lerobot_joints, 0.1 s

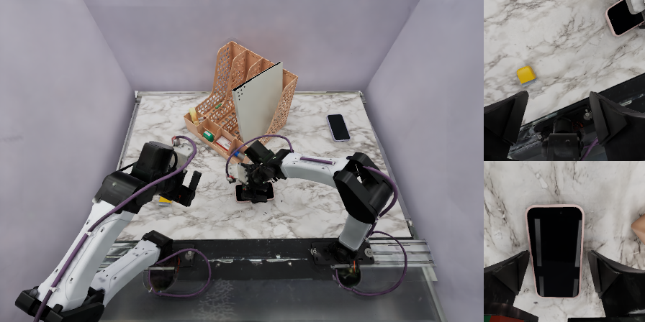R joints 47 105 65 -28 -21 -45, 230 -2 26, -4 50 -87, 100 9 0, 84. L joints -25 49 58 -65 0 0, 169 227 194, 50 -24 -83, -44 -90 0, 85. Camera -110 44 851, 49 -1 -87, -1 -100 0
{"right_j1.pos": 46.7, "right_j2.pos": 104.7, "right_j3.pos": 64.8, "right_j4.pos": -28.4, "right_j5.pos": -21.3, "right_j6.pos": -44.5, "right_grip.pos": 99, "left_j1.pos": -25.5, "left_j2.pos": 48.7, "left_j3.pos": 58.1, "left_j4.pos": -65.0, "left_j5.pos": 0.4, "left_j6.pos": 0.5, "left_grip.pos": 100}

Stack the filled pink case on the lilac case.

{"right_j1.pos": 46.8, "right_j2.pos": 104.9, "right_j3.pos": 63.8, "right_j4.pos": -27.9, "right_j5.pos": -21.3, "right_j6.pos": -44.4, "right_grip.pos": 100, "left_j1.pos": -25.5, "left_j2.pos": 48.7, "left_j3.pos": 58.1, "left_j4.pos": -65.0, "left_j5.pos": 0.4, "left_j6.pos": 0.5, "left_grip.pos": 100}
